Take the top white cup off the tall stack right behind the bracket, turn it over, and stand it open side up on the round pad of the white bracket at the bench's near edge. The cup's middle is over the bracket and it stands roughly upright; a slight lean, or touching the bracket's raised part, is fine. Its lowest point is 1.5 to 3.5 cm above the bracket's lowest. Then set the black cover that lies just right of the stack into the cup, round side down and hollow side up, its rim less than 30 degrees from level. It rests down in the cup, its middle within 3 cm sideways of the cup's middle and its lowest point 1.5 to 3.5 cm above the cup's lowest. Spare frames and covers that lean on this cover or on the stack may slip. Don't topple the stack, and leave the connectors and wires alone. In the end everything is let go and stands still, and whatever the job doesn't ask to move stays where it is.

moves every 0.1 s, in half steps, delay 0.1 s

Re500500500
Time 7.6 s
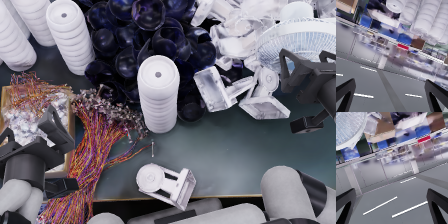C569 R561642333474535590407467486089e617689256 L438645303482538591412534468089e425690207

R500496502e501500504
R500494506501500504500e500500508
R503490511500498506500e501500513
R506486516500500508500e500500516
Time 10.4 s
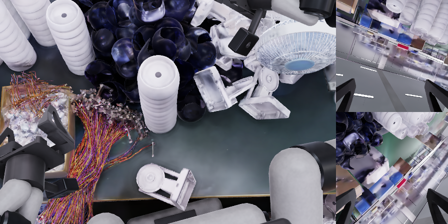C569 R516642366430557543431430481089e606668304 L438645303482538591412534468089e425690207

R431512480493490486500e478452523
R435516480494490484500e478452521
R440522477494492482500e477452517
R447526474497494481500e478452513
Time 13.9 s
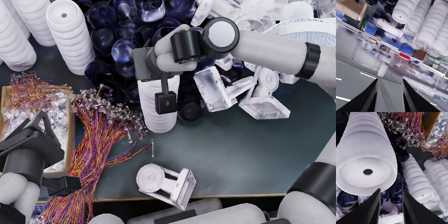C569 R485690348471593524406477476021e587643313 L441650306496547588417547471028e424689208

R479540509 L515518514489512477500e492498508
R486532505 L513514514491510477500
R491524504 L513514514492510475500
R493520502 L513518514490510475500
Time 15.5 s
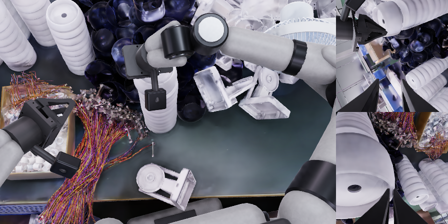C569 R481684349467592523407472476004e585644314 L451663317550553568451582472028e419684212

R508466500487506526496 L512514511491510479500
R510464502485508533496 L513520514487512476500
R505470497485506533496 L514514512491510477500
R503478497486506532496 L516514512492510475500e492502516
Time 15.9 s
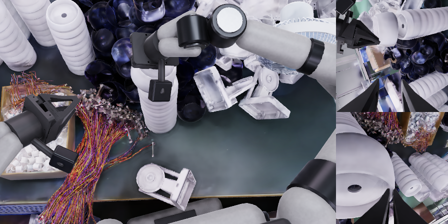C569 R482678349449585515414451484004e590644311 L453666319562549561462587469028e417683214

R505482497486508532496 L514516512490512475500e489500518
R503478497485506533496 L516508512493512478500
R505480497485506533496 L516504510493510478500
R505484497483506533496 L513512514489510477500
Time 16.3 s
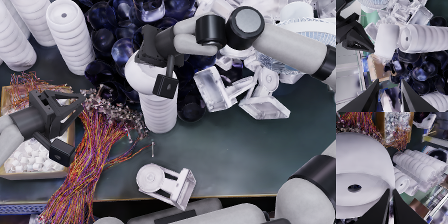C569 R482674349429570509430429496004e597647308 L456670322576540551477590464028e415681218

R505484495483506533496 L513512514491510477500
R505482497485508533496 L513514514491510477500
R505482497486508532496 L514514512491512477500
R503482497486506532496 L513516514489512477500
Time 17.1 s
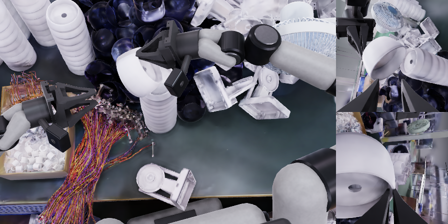C569 R482667348406532506469407519004e604653303 L461676327591519536499589454028e410672228

R503482497485506533496 L513516514489510477500
R503488497491504518496 L508512508493506486500
R503490497492502515496e503494497 L509510506495506488500e497460538
R501484496493502521496e501494496 L506508508495506486500e497454545
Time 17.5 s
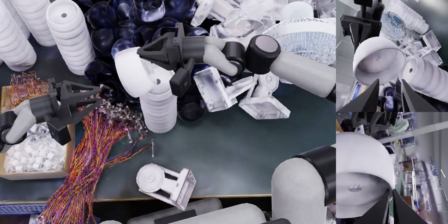C569 R483665348402516508487405528004e606656302 L463679329595507530510585449028e409665236

R501484494493502521496 L510510509494508490500
R504490501495502511496 L509498506500506494500
R503490497491504518496 L505508505496504493500
R503482497486504530496 L505508505495504488500
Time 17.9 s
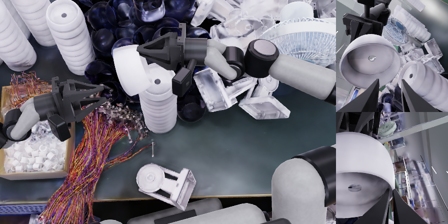C569 R483662348401503510500405532004e606657301 L464680330597503526512584446028e409660243

R501494494489502520496 L502506507496502491500
R500494494493502513496 L501504502
R498484491494500517496
R498488491497500514496 L500496502e500488506
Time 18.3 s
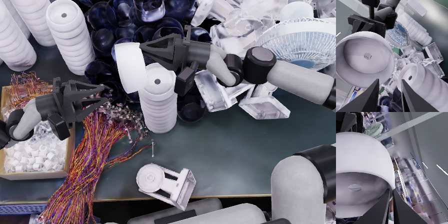C569 R484661348401491513513408538004e606659301 L464681331597500525514582445028e409659245

R498496493 L500496500e500488506
R498494493
R498494493
R498494493
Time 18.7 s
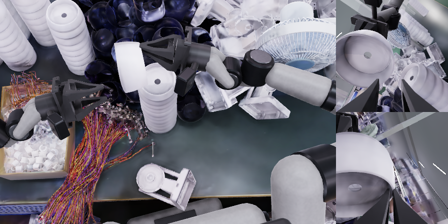C569 R484661348402489514515409539004e606661301 L464681331597499525515582445028e410658246

R498494493
R497496495
R499496498
Re498490500
hold
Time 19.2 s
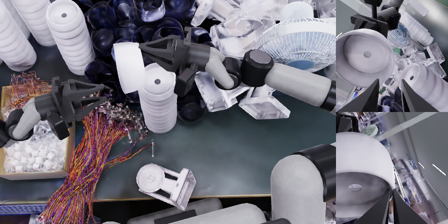C569 R484660347402489513516409539004e606660302 L464681331597499526515582445028e410658246

hold
hold
hold
L516500502500502502500
L532502502
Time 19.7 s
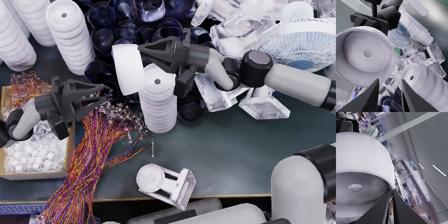C569 R483660347401489513515409539004e606660302 L465681331597499525515582445028e410658246

L549502504499504504500
L554506505497504503500
L548508506
L538506505
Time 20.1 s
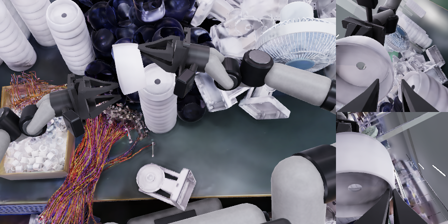C569 R483660347401489513516409539004e606659302 L475680332598501522511583445028e410656248

L523508508e504482516
L519506505e506478518
L512502503500500502472
L505498503500500502472
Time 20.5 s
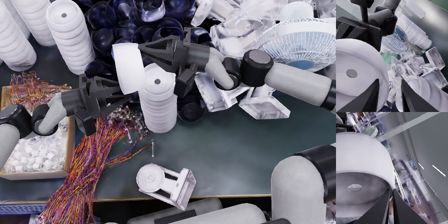C569 R483660347401488513516409539004e606659302 L478681332597501523512582444009e411654251

L501502504500498502487
hold
hold
hold
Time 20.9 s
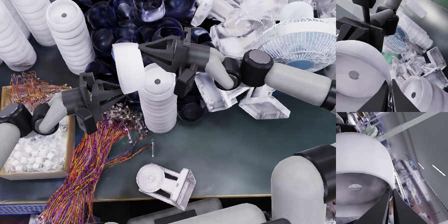C569 R484660347402488513516409539004e606659302 L478681333597501523513582444004e411654251

hold
hold
hold
hold
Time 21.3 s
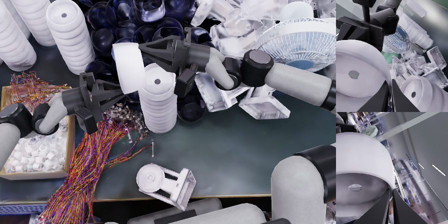C569 R484660347402488513516409539007e606659302 L478681333597501524513582444004e411654251

R500500500498500500522
R500500500498500500522
R500502500500500498517
L495496503
L495496503
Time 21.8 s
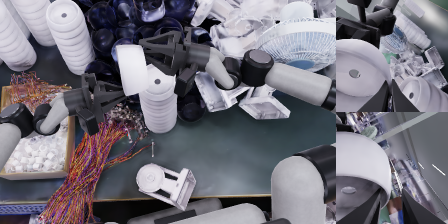C569 R484660347402489513516409539025e607658301 L479682332597502523511582444004e411654251

L497496503
L497498503
R519502497 L498498501
R541504494
R559516494510494492527 L496508493502504507497
R565522496518486486527 L494516482504508516497
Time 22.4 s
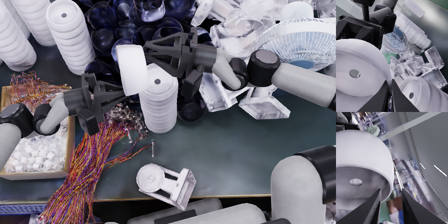C569 R490661345401491509512408537037e609656298 L479682332597503522510582444004e411653251

R559528504523484481515 L491528471506514526497e499482496
R549532508526486480500 L490532465507516531497e500482492
R541528502526484480500 L491532463508518533497
R539526502526482478500 L491532461509518531497
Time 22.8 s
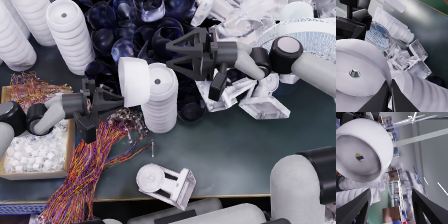C569 R500666345400504496496402519051e611652296 L477689326596524513486584448004e411651249

R540528506526482478500 L489536462509518531497
R538526503526482480500 L489536462509518531497
R535524501525482482500 L490540465508518533497
R535522501526482480500 L490542465508518533497
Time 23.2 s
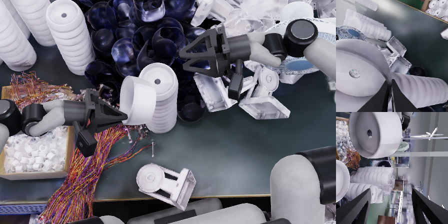C569 R508672345403521485479402498051e610652297 L475697319589545503461581456004e410651247

R534526502526482480500 L492548467508518533497
R534526502526482480500 L493552471509516531497
R531528502525482482500 L494558474508516533497
R529530501525480482500 L492562473506516533497
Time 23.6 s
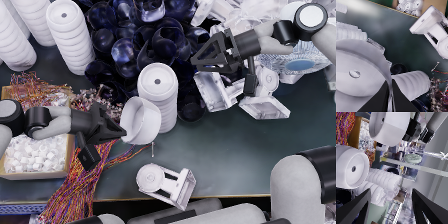C569 R516677345411541479465410474051e609653298 L473707313576565496438571467004e410651245

R527532501523480481500 L494566474506516533497
R525534500521482481500 L496572476506516533497
R521536499521482483500 L498574477507518531497
R519538499521482483500 L497576479507516531497e502520509
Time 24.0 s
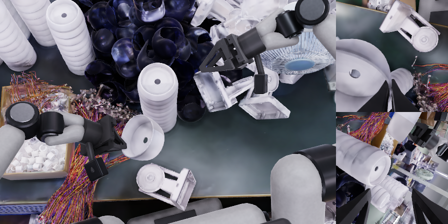C569 R522685347422558478456423453051e608657301 L472720309558581493420556479004e410653245

R508526494511486490500 L500552484503510519497e500514506
R504526491511486490500 L500552484501510519497
R507536496518484486500 L496566484506514526497
R503530495513486491500 L501552482503512519497
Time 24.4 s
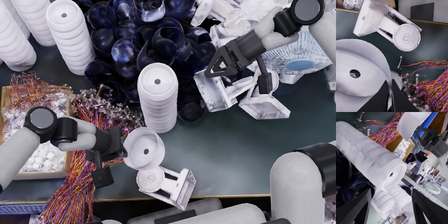C569 R525691348432570479453436439051e606663303 L471732307543590492410542488004e411655248

R498536491511486488500e489526510 L501554480501510521497
R501548496517484484500e485530511 L497566487505514528497
R500532494511486488500 L500550485503512521497
R494542492509486488500 L501544482500508515497
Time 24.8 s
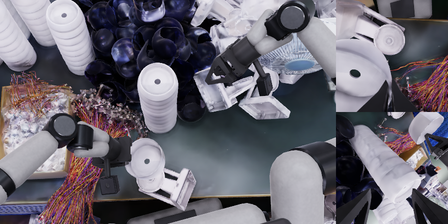C569 R525699347441579481453447429051e604669305 L471743303528595491404528496004e412655251

R494558499519482480500 L497542489504508517497
R489568493520478478500 L500528494501506511497e508486525
R487570493516478479500e495452505 L502512490e507480520
R492540498511488488500e500432500
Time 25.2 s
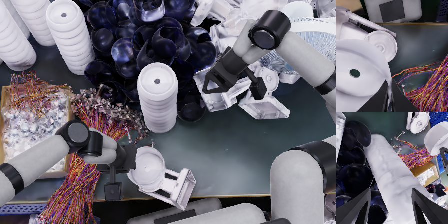C569 R523716345458590485457466416051e601668306 L470748302521597491402521499004e412654254

R504522517514490487500 L501498504
R504544524519486480500
R490546499507484487500e473440510
R486538505507484489500e463442515
